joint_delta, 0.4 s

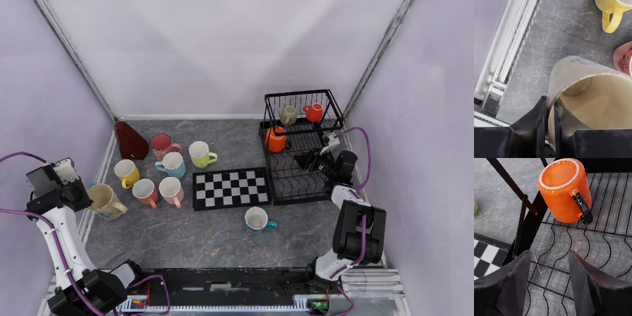R joints -16 96 47 31 -48 7, 440 -293 149, 82 54 -19, 46 -82 -34, 42. L joints 36 66 67 -56 6 9, 226 457 202, 52 25 -82, 44 -90 0, 8. Camera -94 -40 981, 53 0 -85, 0 -100 0

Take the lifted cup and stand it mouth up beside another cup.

R455642551655364389499 L504504378543547518492
